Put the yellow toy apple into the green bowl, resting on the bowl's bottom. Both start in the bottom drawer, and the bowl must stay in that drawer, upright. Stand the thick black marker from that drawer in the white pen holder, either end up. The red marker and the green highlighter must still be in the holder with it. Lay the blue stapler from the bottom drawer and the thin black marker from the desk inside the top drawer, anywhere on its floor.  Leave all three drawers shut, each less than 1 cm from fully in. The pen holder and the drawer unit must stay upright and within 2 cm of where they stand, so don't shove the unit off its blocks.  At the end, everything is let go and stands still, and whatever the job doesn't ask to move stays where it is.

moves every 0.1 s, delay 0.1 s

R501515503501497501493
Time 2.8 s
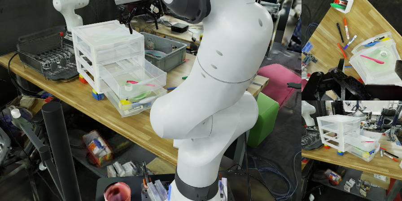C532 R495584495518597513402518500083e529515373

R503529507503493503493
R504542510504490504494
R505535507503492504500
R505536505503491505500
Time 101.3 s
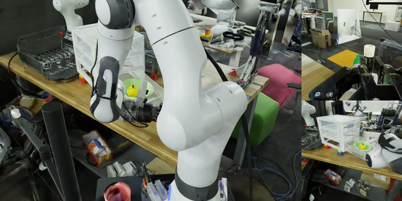C532 R532662472599510493493498400017e491544437

R496515498503503499490
R496513499503503499490
R497512499503503499490
R497512499503503499490
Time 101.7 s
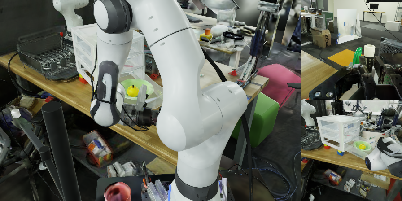C532 R531665472599509493494498400017e490547439

R497511499503503499490
R498508499503503499490
R498506499503503499490
R498503499503503500490
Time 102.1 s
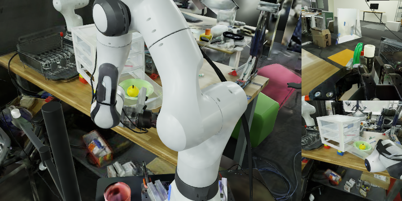C532 R531668473599509493494498400017e489549440

R498502499503503500490
R498501499503503500490
R499501498503503499490
R499501498502503499490
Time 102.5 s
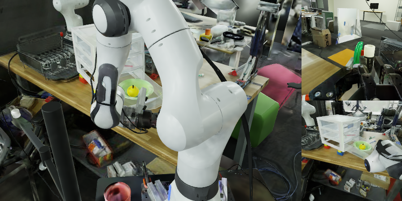C532 R531668473599509493493499400017e488550440

R500501498502503499490
hold
hold
R499498500
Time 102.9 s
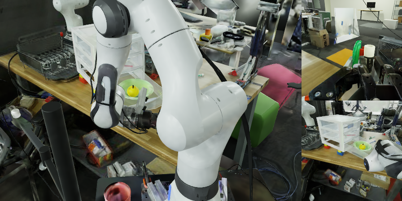C532 R531669472599510490490501400017e488551441

R499497500
R499497500
R499497500
R499497500499499499514
R499497500500499499511
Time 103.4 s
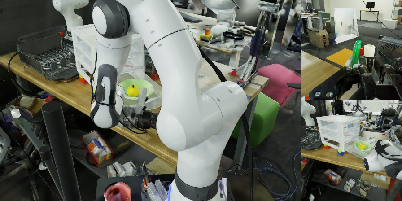C532 R531669472599509490490501401017e488551441

R499498500500499500511
R500499500500500500505
hold
hold
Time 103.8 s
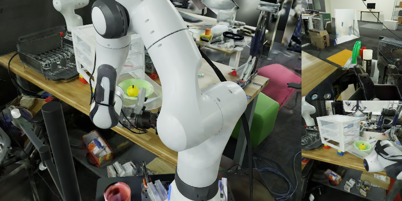C532 R530668472599509491491501400028e488551440

hold
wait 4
R492497500
R485493501
R478487502501501503500
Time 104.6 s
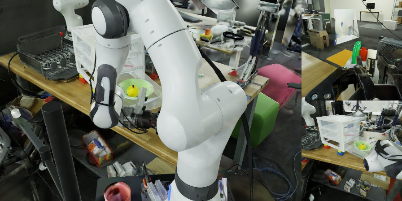C532 R530668472599509490490502401028e488550440

R474482502502501505500
R475473502505504511500
R478466502508506516500
R480460501510508520500
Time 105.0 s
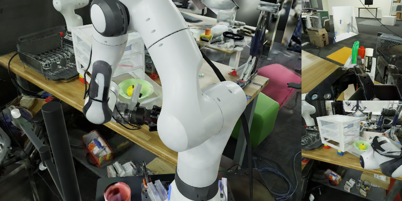C532 R523665473598514488487505401028e488547437

R483458500511508523500
R486460498512508525500
R488462496512508525500
R494475495509505519500
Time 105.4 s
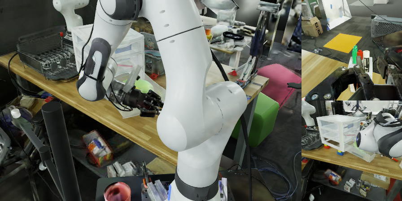C532 R516651475591536481474514404028e498534429

R499486495505502513500
R503498494502500507500
R503505494500499504500
R503507496500498503500
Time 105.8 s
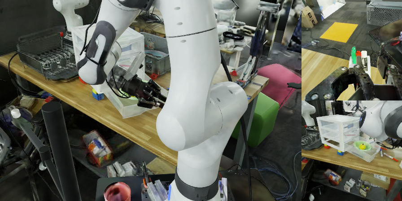C532 R515646474587544480470516406028e504527423

R502507498500498503500
R502504499
R502500501
R502497502
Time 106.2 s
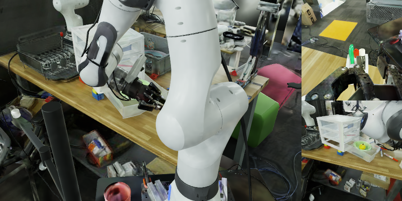C532 R515649473586546480470515406028e505527423

R501496502
R501497502
R501499502
hold
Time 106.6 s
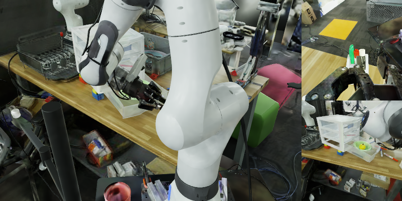C532 R515648473586547481471515406028e505526422

hold
hold
hold
hold
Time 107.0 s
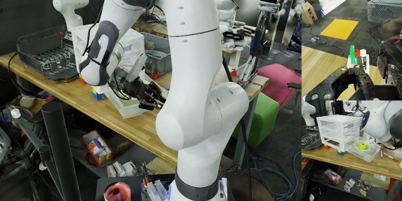C532 R516648473586547481471516406028e506526422

R497500508504503506540
R495500515508506513540
R493498521511509518540
R494495522513512521537
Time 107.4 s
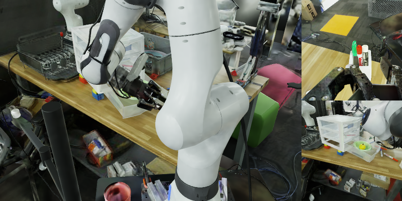C532 R514649476583553483470517406043e507525421

R493494520513513523529
R492495518513513523520
R491496517513513523512
R491497516513512523500
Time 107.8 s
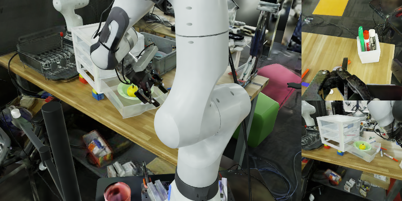C532 R512648486566574484454522414076e515521416

R491500516512512523500
R491502516512512523500
R491505516512512524500
R491508516512511524500
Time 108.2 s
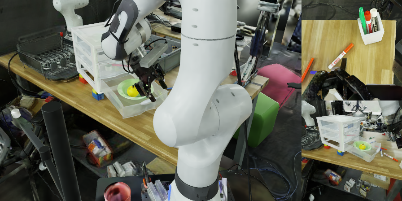C532 R510648492548587488442522421076e520518412

R492513515512511523500
R492517515512511523500
R493528513512511523500
R493536513511511523500
